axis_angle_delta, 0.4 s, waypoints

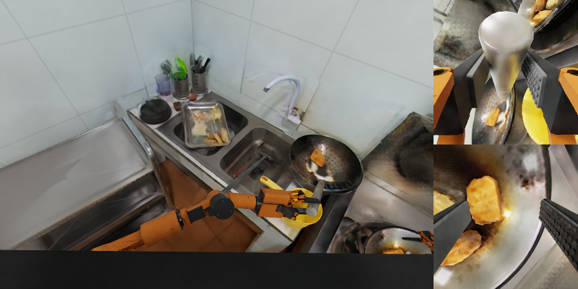R 201 -651 140, 35 2 -94, 94 4 35, 68. L 314 -333 223, 4 -97 -23, -50 18 -85, 31. Base. Camera 59 0 858, 62 -3 -79, 0 -100 4

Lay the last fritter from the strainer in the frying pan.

right position: 8.6 3.3 3.5; rotation: 0.16 0.28 -0.95 11.3; gripper: 7.0
left position: 0.0 0.0 0.0; gripper: 2.6
base: 0.0 0.0 0.0
